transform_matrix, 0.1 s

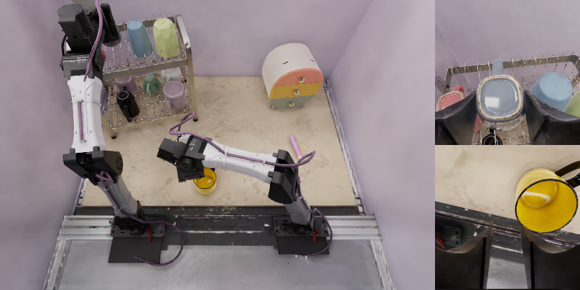R 153 107 138, 30 14 -95, 23 -97 -7, 36. L 526 365 484, 99 12 -7, 12 -99 0, 56. Camera -169 15 954, 49 -1 -87, 0 -100 1
right matrix: 0.927 0.229 0.297 0.153 0.196 -0.971 0.137 0.107 0.320 -0.069 -0.945 0.138; gripper: 0.036
left matrix: 0.074 0.123 0.990 0.526 0.006 -0.992 0.123 0.365 0.997 -0.003 -0.074 0.484; gripper: 0.056

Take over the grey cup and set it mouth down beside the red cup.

right matrix: 0.908 0.224 0.354 0.165 0.210 -0.975 0.078 0.095 0.363 0.004 -0.932 0.135
left matrix: 0.049 0.107 0.993 0.525 -0.003 -0.994 0.108 0.364 0.999 -0.008 -0.048 0.496; gripper: 0.015
